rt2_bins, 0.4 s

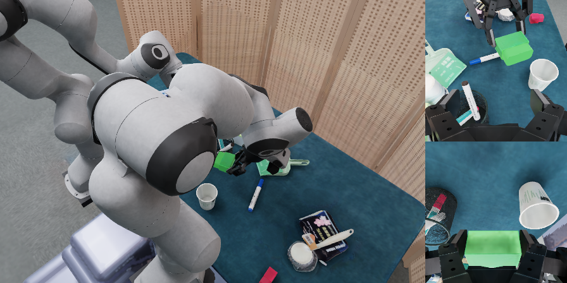R 315 -137 176, -25 46 -85, -89 -45 2, 57. L 326 38 239, 6 -74 -67, -100 -7 0, 78. Camera -122 -538 1010, 41 48 -77, 76 -65 0

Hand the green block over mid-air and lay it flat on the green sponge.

0 134 158 138 127 128 95 120 128 128 128 128 128 128 21
